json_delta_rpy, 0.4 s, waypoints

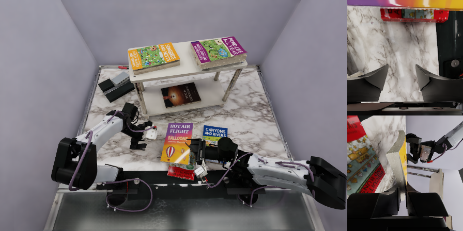R 144 -26 133, 18 95 -25, 5 25 97, 13. L 186 175 55, -13 -63 -76, -98 18 2, 80. Camera -110 43 851, 49 -1 -87, -1 -100 0

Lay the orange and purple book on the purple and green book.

{"right": {"position": {"x": 0.4, "y": 0.3, "z": 7.4}, "rotation": {"roll": 2.1, "pitch": -0.6, "yaw": 0.1}, "grip": 0.00}, "left": {"position": {"x": -0.3, "y": -0.7, "z": 8.1}, "rotation": {"roll": -1.2, "pitch": -0.2, "yaw": 0.3}}}
